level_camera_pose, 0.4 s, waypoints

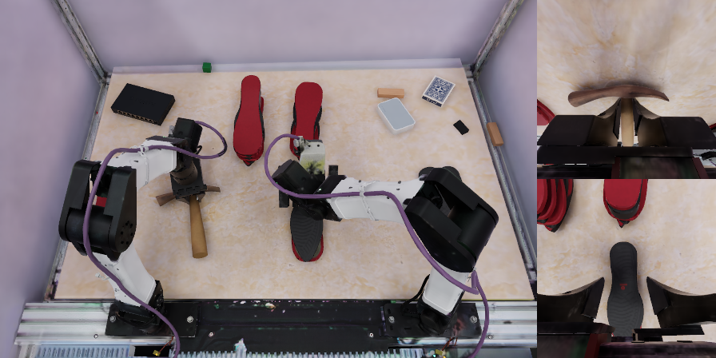R 63 912 465, 0 71 70, 100 0 -1, 86. L -227 937 470, -5 98 21, 98 1 19, 22. Camera 956, -3 87 49, 100 3 0
R516728366500571570600500499086 L443734367495598521598501519022

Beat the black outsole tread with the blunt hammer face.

R532715359500571570600500500087 L445705370498597526598497519000
